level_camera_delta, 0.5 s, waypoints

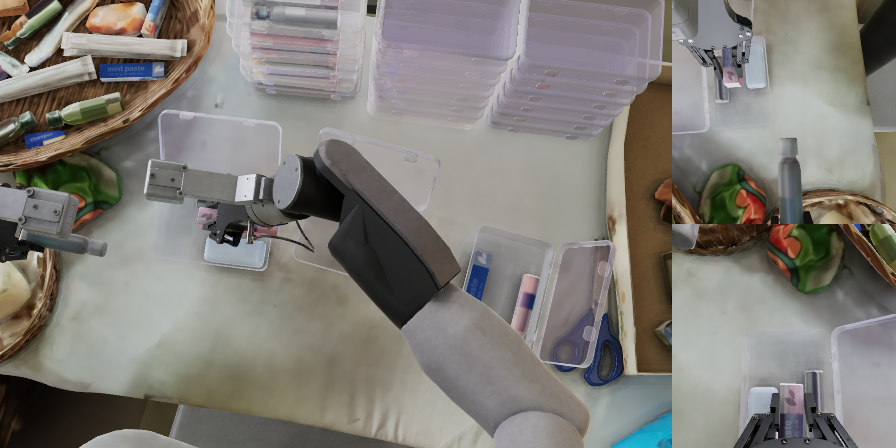R -161 1041 230, -53 85 7, 14 1 99, 22. L -360 953 187, 26 97 -5, -19 0 -98, 22. Camera 1118, 0 98 21, 100 0 0

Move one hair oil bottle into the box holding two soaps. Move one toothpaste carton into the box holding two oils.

R451515508500500500488 L500500500500500500489
